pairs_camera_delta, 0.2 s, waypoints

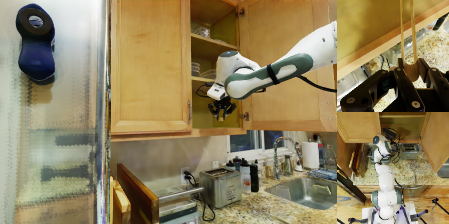R 274 29 874, 11 76 64, 99 -4 -13, 25. Camera 545, -1 -100 7

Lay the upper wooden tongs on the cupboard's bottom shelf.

position x=-9 y=-1 z=+46 rotation rx=+0.7 ry=-1.3 rz=+0.8 grip=-25
